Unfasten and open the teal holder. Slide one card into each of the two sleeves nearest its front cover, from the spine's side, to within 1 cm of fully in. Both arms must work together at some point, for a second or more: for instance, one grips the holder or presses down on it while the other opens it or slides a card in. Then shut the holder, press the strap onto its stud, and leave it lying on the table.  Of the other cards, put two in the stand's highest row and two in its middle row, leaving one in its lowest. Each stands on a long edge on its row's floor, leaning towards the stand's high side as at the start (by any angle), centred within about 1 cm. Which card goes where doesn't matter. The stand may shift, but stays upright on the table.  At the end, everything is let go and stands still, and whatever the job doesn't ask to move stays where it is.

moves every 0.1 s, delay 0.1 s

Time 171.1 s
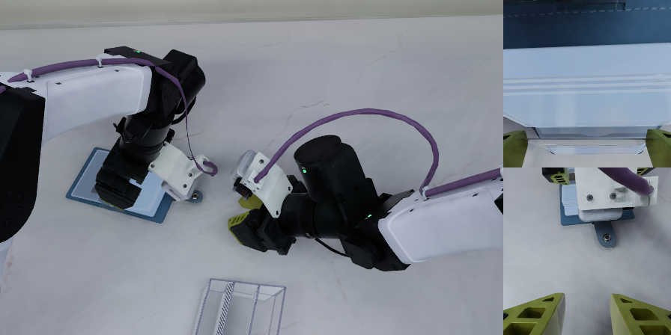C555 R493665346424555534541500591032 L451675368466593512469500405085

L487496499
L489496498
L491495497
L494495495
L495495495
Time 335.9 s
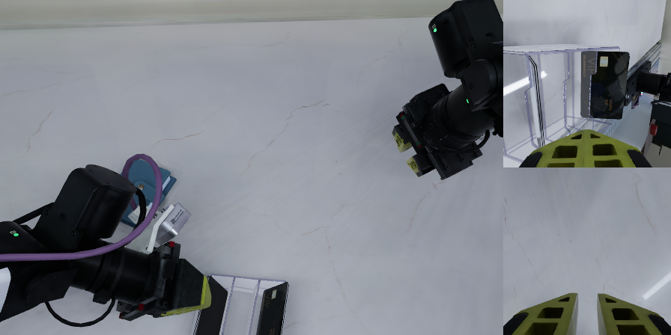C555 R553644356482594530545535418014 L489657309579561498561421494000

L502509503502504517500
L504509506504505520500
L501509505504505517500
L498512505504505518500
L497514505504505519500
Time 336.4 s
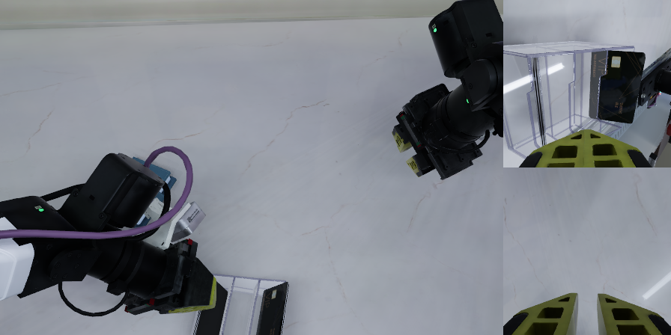C555 R553644356482594530545535418014 L490659310569572494572431493000

L499512504504505516500
L499508503505504511500
L497506503504502508500
L498504504504502506500
L500502504504502504500
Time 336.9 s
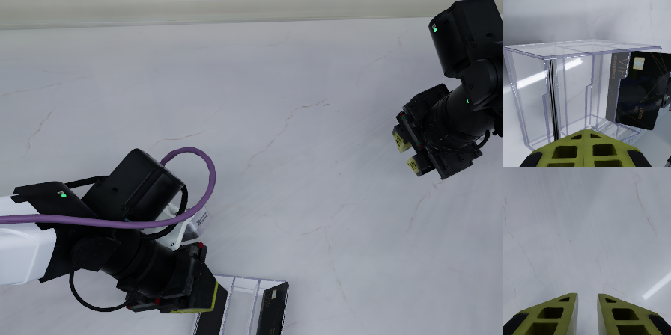C555 R553644356482594530545535418014 L489662310559580492580440491000

L502501505504502504500
L502500504504502503500
L501501503503501502500
hold
hold
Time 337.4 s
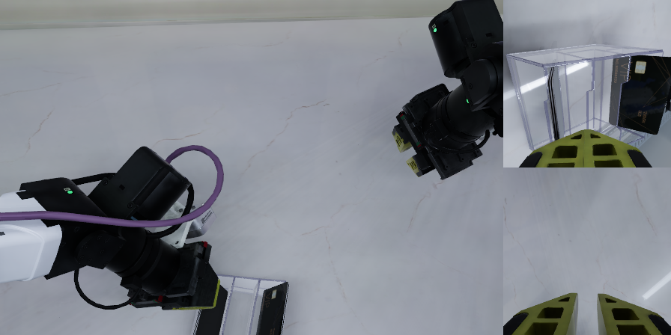C555 R553644356482594530545535418014 L490662311556582494581443487000

hold
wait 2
L501503498499501500500
L502506498499503501500
L502505498499503501500
L503504499
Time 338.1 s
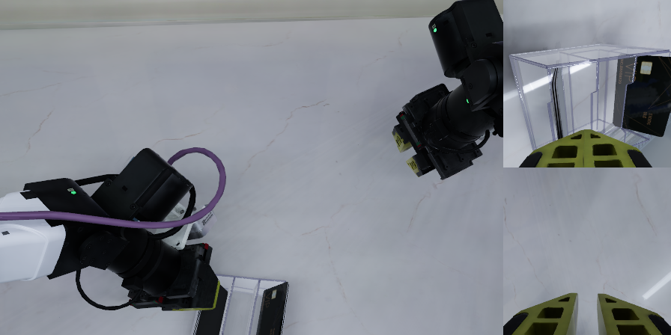C555 R553644356482594530545535418014 L490663311555583493582445486000

L504502500499502500500
L504500501
L504500501
hold
hold
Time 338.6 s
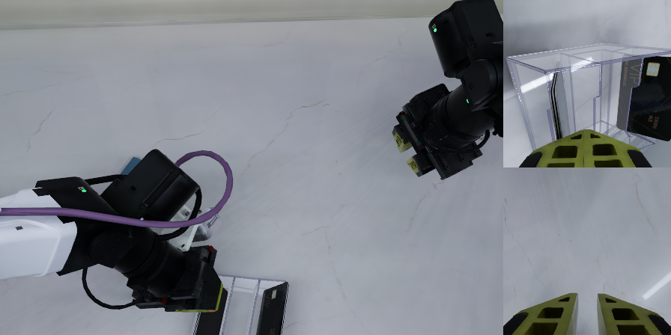C555 R553644356482594530545535418014 L490664311554584491583446485000

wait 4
L503498499
L504498498
L506497498
L507496498
L507495500
L508494501499499498500
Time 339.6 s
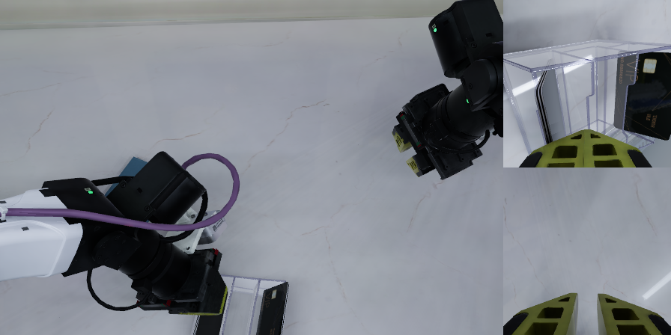C555 R553644356482594530545535418014 L492664310553584490582446483000

L508495501
L508496500498498499500
L510496499497498499500
L511495500497498499500
L511495499497498499500
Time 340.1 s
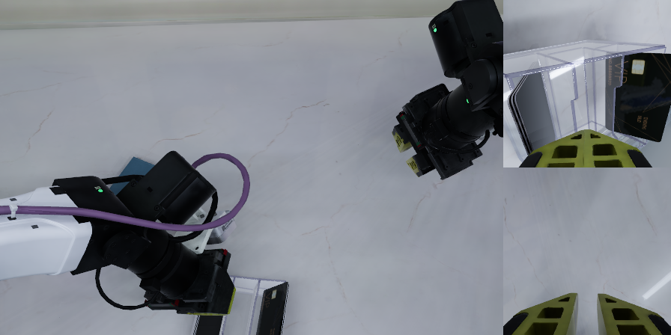C555 R553644356482594530545535418014 L495664309553584489582445482000

L511496498497498499500
L511497497497498499500
L512497498497498500500
L510492500498497498500
L507488501499496497500
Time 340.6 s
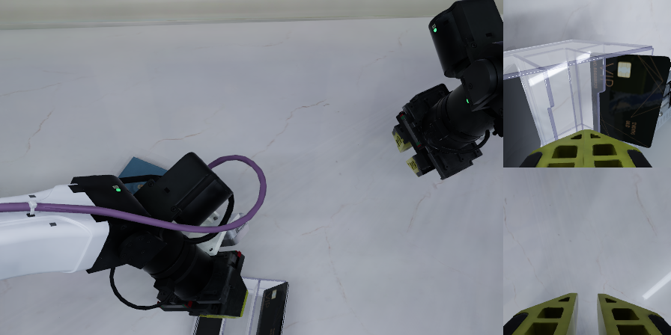C555 R553644356482594530545535418014 L498664308553584487582445482000

L497483503501494495500
L491478504503494494500
L491479504503494494500
L491487502501495496500
L492498501498495499500
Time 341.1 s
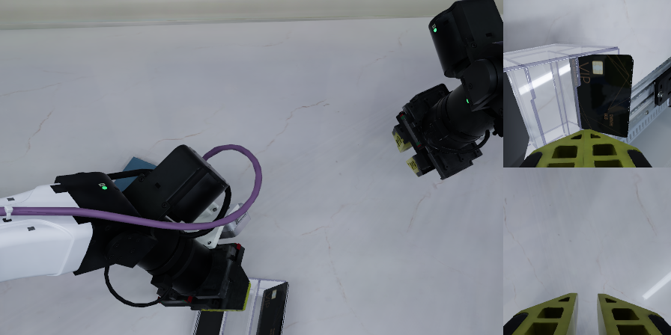C555 R553644356482594530545535418014 L499658309557581490579442481000

L492502500497496500500
L492501500498496500500
L493501500498496500500
L495499499498497499500
L498496500
